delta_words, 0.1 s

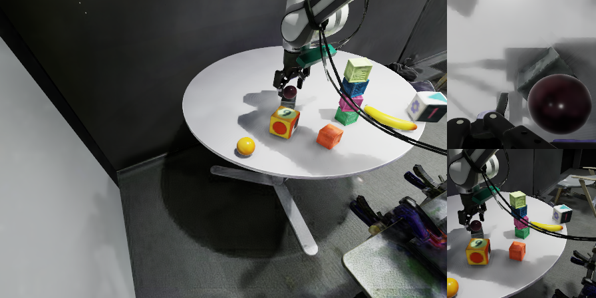R 216 462 732, 1 100 -1, -87 0 -49, 88. Camera 540, -6 71 70, 100 9 0

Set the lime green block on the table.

R up 22 tipaway 0
